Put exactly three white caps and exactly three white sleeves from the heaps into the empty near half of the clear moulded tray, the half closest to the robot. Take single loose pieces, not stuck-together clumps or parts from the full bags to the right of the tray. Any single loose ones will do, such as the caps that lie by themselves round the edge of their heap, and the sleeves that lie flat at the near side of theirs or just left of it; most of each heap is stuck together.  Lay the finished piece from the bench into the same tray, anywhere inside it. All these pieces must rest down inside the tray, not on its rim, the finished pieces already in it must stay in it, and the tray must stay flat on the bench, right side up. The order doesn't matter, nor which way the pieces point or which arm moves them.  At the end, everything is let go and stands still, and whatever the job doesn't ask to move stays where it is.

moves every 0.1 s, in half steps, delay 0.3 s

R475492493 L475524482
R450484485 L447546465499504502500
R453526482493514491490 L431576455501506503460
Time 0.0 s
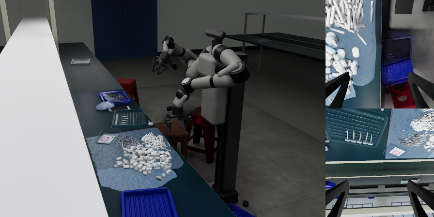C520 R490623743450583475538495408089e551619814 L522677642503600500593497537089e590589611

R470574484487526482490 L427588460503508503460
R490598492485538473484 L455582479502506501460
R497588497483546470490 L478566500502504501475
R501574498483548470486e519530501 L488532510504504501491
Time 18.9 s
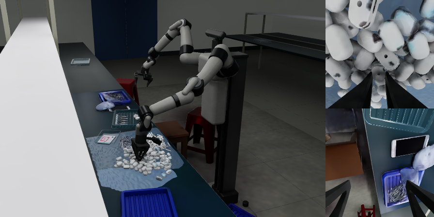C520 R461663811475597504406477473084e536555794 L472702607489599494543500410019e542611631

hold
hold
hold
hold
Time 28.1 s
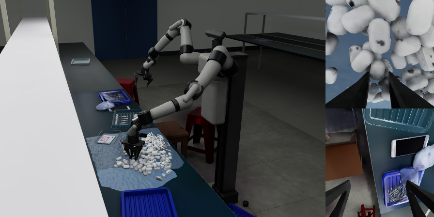C520 R461663811475597504406477473084e536555794 L466703610500600499590499457028e541617633

L499500502501500498481
L506504502501502498481
L503506503501500498481
hold
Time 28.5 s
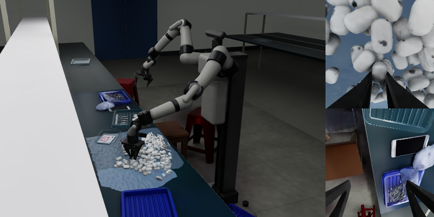C520 R461663811475597504406477473084e536555794 L465703610500600500590500457020e541618633

hold
hold
hold
hold
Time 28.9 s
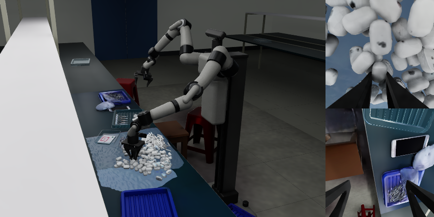C520 R461663811475597504406477473084e536555794 L466703611501600500590499457020e541618634

hold
L499494497
L497488497
L496462499
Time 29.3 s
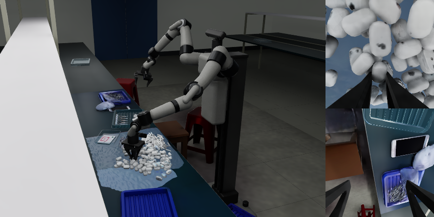C520 R461663811475597504406477473084e536555794 L466703611501600500590499457020e541618634

L496440500
L477424517498496510490
L483438522496492509490e529444474
L490442554498488506490e552456453
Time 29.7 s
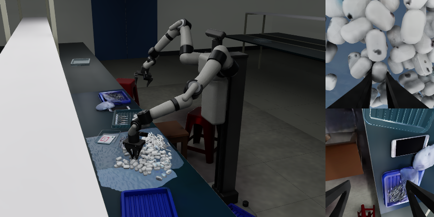C520 R461663811475597504406477473084e536555794 L468702613505600501589496455020e541615633

L504460593501488503490
L500474603499484504490
L491480621502484507490
L490488629502484505490
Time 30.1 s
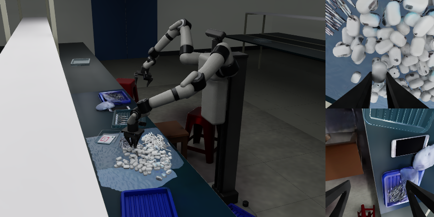C520 R461663811475597504406477473084e536555794 L465692625501600501591500459020e544604630

L491492631504484506490
L490492635504484508490
L491492638504484508490
L491492638504484506490
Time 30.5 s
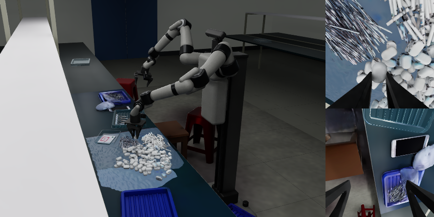C520 R461663811475597504406477473084e536555794 L465690648499600501596501471020e546600630

L492494640504484506490
L493496643504484506490
L499502645505484504490
L498502647506484502490
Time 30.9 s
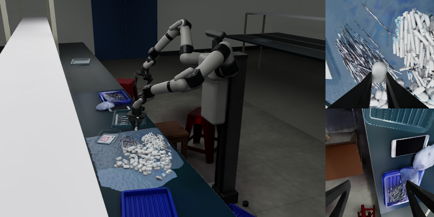C520 R461663811475597504406477473084e536555794 L463688675494600502598506483020e540602637

L496500646506486502490e463542587
L497500644507486505490e467540592
L497502644507486505490
L497504644505486504490
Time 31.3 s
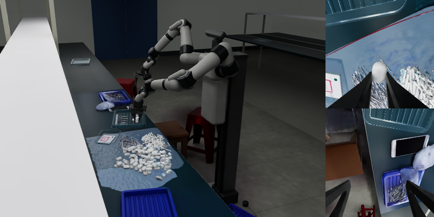C520 R461663811475597504406477473084e536555794 L462688703492600504600509495020e532608651

L499518640505488504490
L498532636505490504490
L503550595504494501490
L505554560
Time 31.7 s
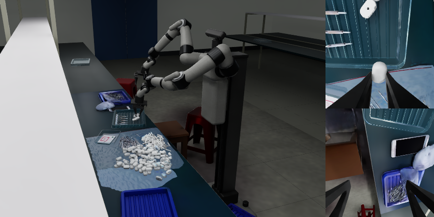C520 R461663811475597504406477473084e536555794 L461690730489599506599511506020e527614672

L504544525
L503538503
L498518499
L497504501
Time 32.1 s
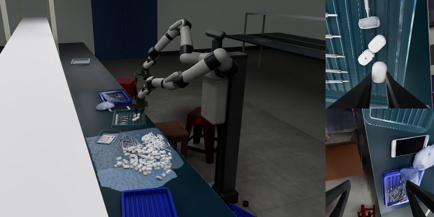C520 R461663811475597504406477473084e536555794 L461699747488599508599512510020e528618691

L497496503499500502514
L497496503499500502511
L496498500499500502509e501510498
L497502497e501512496
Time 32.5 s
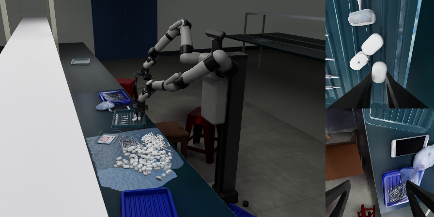C520 R461663811475597504406477473084e536555794 L462703746488599507599511510020e529620693

L504502500
L504504495
L500500496
hold
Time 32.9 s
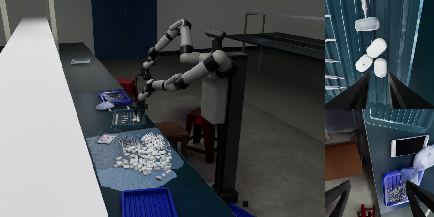C520 R461663811475597504406477473084e536555794 L461702747486599508599513509029e529620693

hold
hold
hold
hold
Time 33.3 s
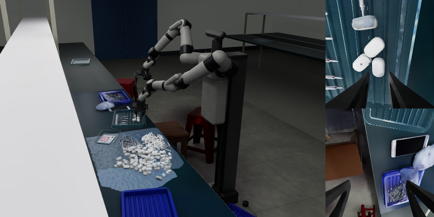C520 R461663811475597504406477473084e536555794 L461702747487599507599512510029e529621693

L505468493500502500500
L507436486498506499500
L524430441494522500500
L546446400490536498500
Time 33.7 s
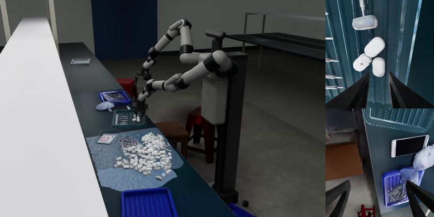C520 R461663811475597504406477473084e536555794 L462702747487599508599512510029e529620691

L560478362484542496512
L555498348484544496512
L561502360488550493507
L562498369489552494500
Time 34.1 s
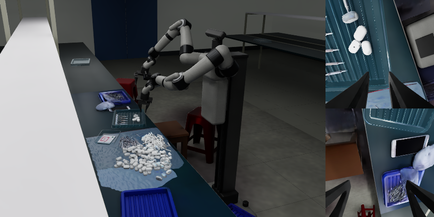C520 R461663811475597504406477473084e536555794 L471689739490599508599511489031e528615671

L564500368489548494512
L564502368491544495512
L557508376493536495507
L553514387495528496500
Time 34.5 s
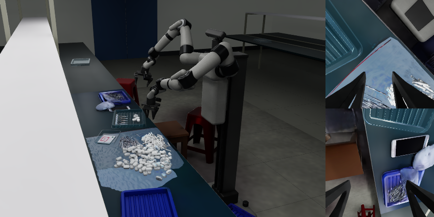C520 R461663811475597504406477473084e536555794 L484689713497600504588504453042e536605645

L530528430498514499500
L511538470
L500524500
L504510508
